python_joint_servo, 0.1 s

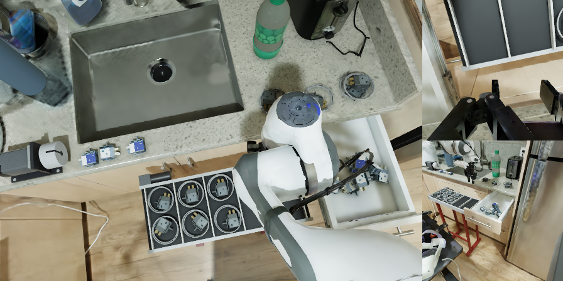R joints -7 24 14 -112 -9 134 14, 611 57 39, -2 -1 -100, 7 100 -1, 52. Camera 444 181 850, 26 5 -97, -4 -100 -6
arm.servo_j([-0.131, 0.412, 0.236, -1.954, -0.153, 2.334, 0.243])
arm.gripper.move(0.052)

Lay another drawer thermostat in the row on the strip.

arm.servo_j([-0.219, 0.412, 0.201, -1.974, -0.132, 2.374, 0.136])
